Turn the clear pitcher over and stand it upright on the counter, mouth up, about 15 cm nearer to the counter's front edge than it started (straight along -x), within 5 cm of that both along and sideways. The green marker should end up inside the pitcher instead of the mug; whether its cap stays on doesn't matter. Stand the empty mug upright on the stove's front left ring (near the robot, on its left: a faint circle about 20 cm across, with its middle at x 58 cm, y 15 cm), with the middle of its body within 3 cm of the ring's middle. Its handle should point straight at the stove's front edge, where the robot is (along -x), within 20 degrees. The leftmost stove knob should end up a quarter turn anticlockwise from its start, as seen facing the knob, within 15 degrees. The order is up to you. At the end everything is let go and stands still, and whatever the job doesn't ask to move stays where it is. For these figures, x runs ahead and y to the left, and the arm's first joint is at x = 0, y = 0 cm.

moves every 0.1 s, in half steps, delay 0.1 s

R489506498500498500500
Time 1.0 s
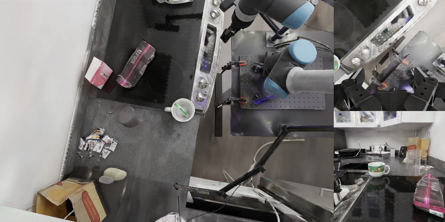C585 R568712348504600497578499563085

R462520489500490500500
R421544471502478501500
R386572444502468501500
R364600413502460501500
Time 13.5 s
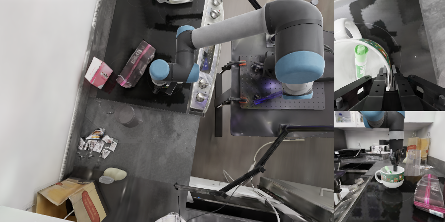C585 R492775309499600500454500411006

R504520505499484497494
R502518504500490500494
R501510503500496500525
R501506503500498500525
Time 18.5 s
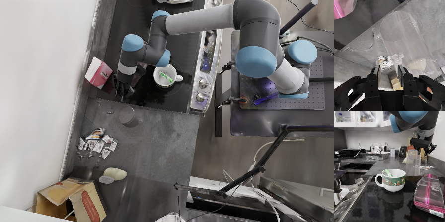C585 R443754290468571438575479437031

R460480495491470538500
R468484498493476532500
R478492500496484524500
R487498501498490513500
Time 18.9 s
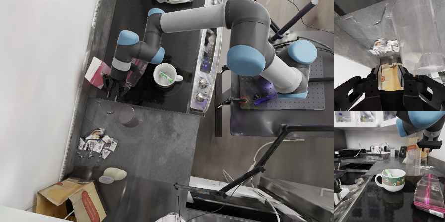C585 R436749289465560428588495452031

R494506501499496504500
R499508502
R499510502
R499510502
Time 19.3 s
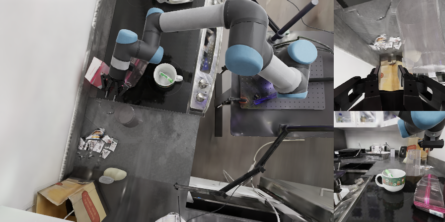C585 R434747289464558427590500456031

R500510500
R502508501
R502504501
hold
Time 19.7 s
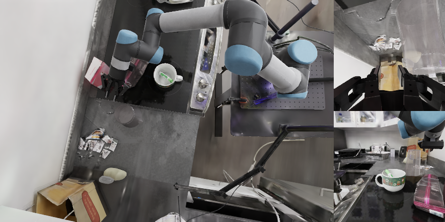C585 R434748289464558427590500456031

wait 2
R498512496
R496524492
R494532491
R492530490500502500500
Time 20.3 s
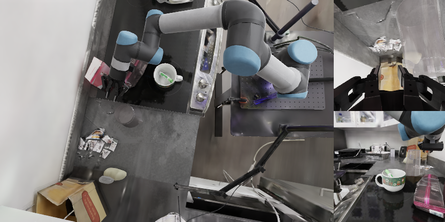C585 R434751289464558427590500456031

R492528490
R493528488
R493528488
R493528488
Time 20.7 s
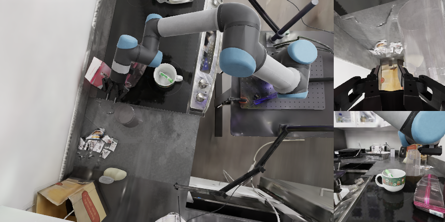C585 R433757287464558427589499455031

R493528488499502502500
R493528488
R493528488
R493530488
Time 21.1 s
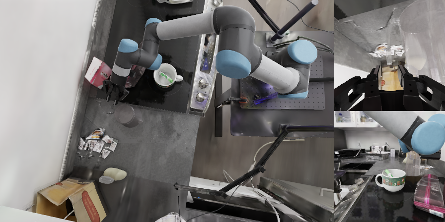C585 R432761286462557427589500454031

R493528488
R493526488502502501500
R494516491
R495516489
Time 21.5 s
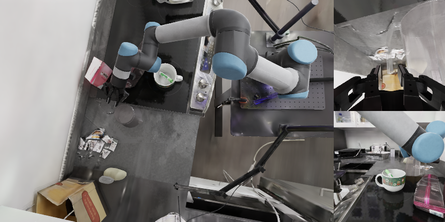C585 R431767284462557427589500454031

R493516488
R495516487
R495512487
R495510487
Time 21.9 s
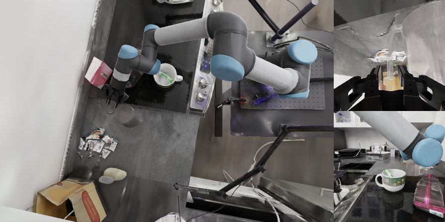C585 R430770283462557427588500453031

R493510486
R493508488
R495506489
R495506489
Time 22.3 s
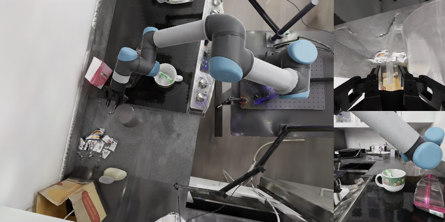C585 R429772281462557427588500453031

R495506489
R495504489
R496502492
R497500493500500500469
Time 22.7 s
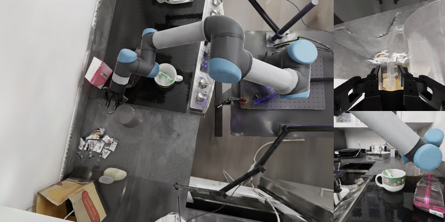C585 R428773279462557427588500453031

R499500497500500500469
R499500497500500500470
R499500497500500500485
R499500497500500500487
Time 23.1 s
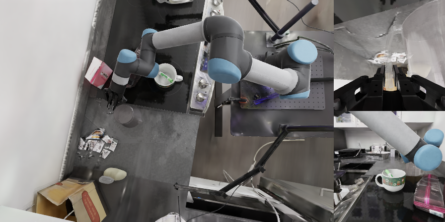C585 R428773279462557427588500453014

R501500498500500500487
R500500500500500500487
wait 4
R500492500
R500486500
R500478500
R500476500
R498480499
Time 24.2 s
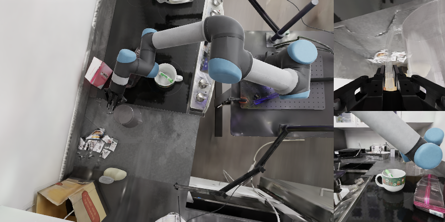C585 R428772279462557427588499453014

R498486499
R498488499
R500490500
R500490500
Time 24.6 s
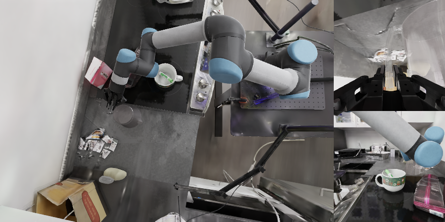C585 R428771279462557427588499453014

R500492500
R499494502
hold
hold
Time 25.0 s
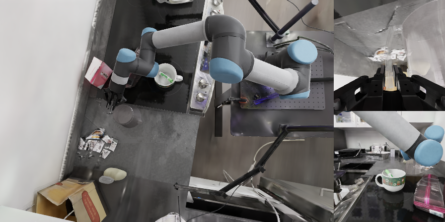C585 R428770279462557427588500453014

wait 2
R507500490500494500490
R515500481500488500490
R520498475500484500490
R520498475500484500490
R520498475500484500490
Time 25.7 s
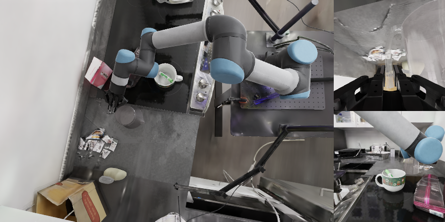C585 R431770276467557425591499459014

R520498475502484501490
R518498473501484503490
R519498472499484502490
R519498472500484500490
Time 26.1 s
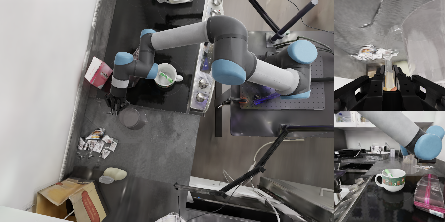C585 R434770272475558422595500469014

R521498473500484500490
R518498473500484500490
R518498473499484502490
R518498473500484500490
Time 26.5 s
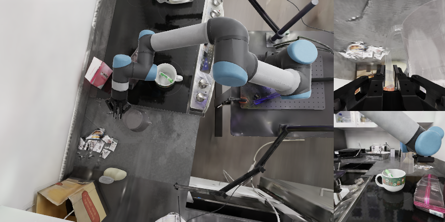C585 R438770267483557420598500478014

R521500473500482500490
R521498473500482500490
R519498472499484502490
R518500473500484500490
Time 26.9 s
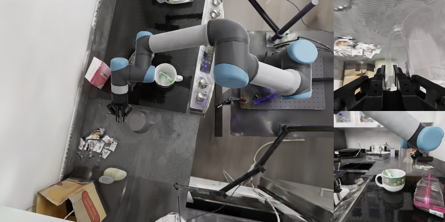C585 R441770263490557419599499488014

R518500473500484500490
R518502476500484500490
R518508476500486500490
R516510480500488500490
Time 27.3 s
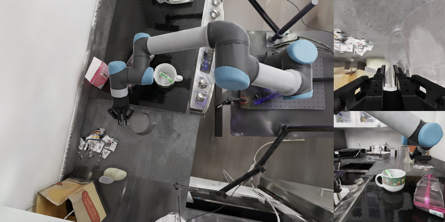C585 R445769258499557418600500499014

R513514480500490500490
R512518486500492500490
R508522488501494498490
R507524493
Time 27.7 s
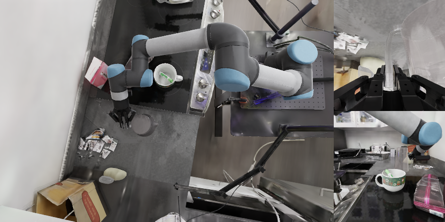C585 R447769255504557418600501505014

R504526493499496497490
R505520496498498499514
R502516497498498499510
R501512498500500500510
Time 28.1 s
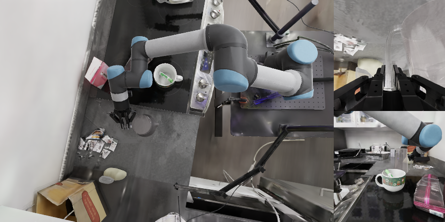C585 R448772254505557418600500507017

R500508500
R503510499
R503510499
R501506498
